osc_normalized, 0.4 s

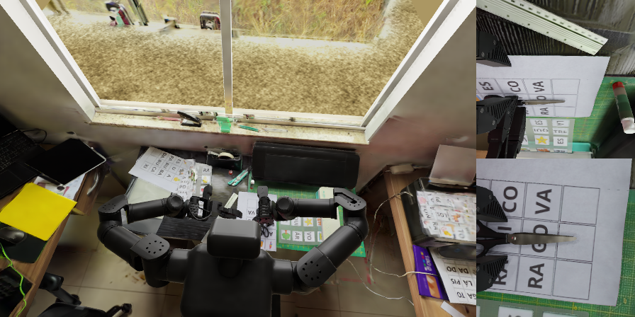R 277 -130 17, 0 1 -100, 9 -100 -1, 46. L 296 -1 50, 0 -79 -61, 0 -61 79, 43. Camera -91 -24 1310, 50 3 -87, 8 -100 1

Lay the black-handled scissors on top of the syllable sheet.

[-0.001, -0.010, 0.068, -0.003, -0.002, 0.000, 0.09, -0.005, 0.045, 0.043, 0.000, 0.000, 0.000, 0.19]
